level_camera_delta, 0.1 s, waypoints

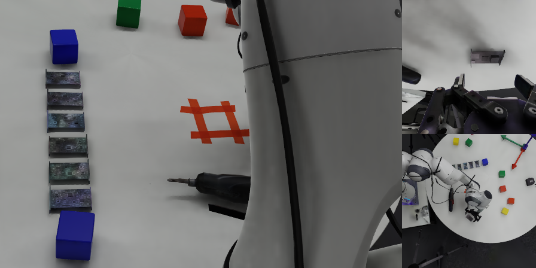R 386 649 726, 41 84 -35, 64 1 77, 84. Camera 701, 14 71 69, 98 -20 0

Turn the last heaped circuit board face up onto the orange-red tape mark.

R502509501500499501501
